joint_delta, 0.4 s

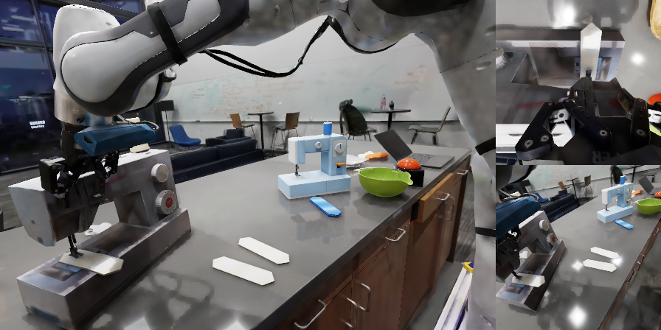R joints 23 23 17 -90 -14 132 17, 616 445 246, 31 16 -94, -45 89 0, 72. Camera 31 491 414, 74 -63 -25, -66 -75 -7

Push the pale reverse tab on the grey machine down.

R501509498495497508502501
